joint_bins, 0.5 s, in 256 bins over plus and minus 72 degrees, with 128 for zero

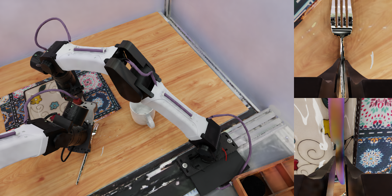R joints 40 142 128 -62 12 39, 403 8 39, 30 -2 -95, -2 -100 2, 15. L joints -54 99 53 -19 -6 -14, 211 35 17, 32 -27 -91, -62 -79 1, 7. Camera -147 -38 721, 51 -23 -83, -46 -89 -4

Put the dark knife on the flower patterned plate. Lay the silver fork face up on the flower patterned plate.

128 128 128 128 128 128 0 128 128 129 127 129 128 0
